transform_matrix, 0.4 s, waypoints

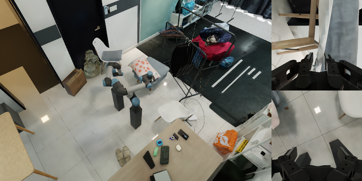R 325 -185 862, 8 6 -100, -43 -90 -8, 85. L 439 958 426, 56 80 -21, 12 18 98, 23. Camera -817 -1176 2728, 39 45 -80, 75 -66 0
right matrix: 0.898 -0.433 0.079 0.325 -0.437 -0.898 0.056 -0.185 0.047 -0.084 -0.995 0.862; gripper: 0.085
left matrix: -0.822 0.120 0.557 0.439 0.570 0.176 0.803 0.958 -0.002 0.977 -0.213 0.426; gripper: 0.023

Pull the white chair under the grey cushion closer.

right matrix: 0.980 -0.017 0.199 0.317 -0.052 -0.984 0.172 -0.084 0.193 -0.179 -0.965 0.809
left matrix: -0.770 0.132 0.624 0.441 0.638 0.162 0.753 0.808 -0.002 0.978 -0.209 0.428; gripper: 0.000
